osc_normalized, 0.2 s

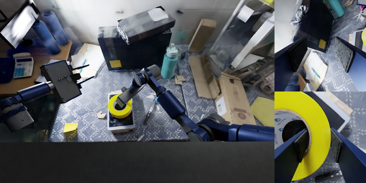R 498 64 90, 23 24 -94, 72 -70 0, 35. L 531 232 302, 75 -52 -41, -61 -32 -72, 49. Base. Head 0 57. Camera 120 2 776, 54 0 -84, 0 -100 0

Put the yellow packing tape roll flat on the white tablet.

[-0.003, 0.003, -0.025, 0.000, 0.000, 0.000, 1.00, 0.000, 0.000, 0.000, 0.000, 0.000, 0.000, -0.15, 0.000, 0.000, 0.000, 0.000, 0.000]
